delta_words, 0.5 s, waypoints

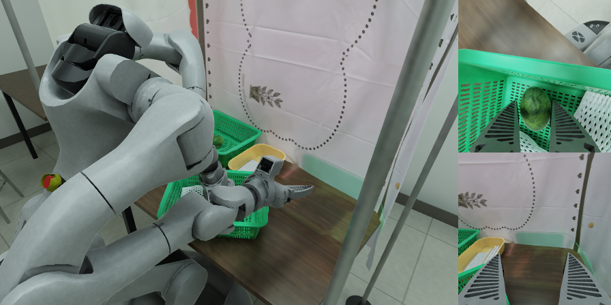R 184 561 676, 59 37 72, 77 1 -64, 119. L 7 748 687, 27 96 2, -96 27 -7, 66. Camera 782, 0 56 83, 100 0 0

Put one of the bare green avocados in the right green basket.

L right 1 away 1 tipaway 0 open 7
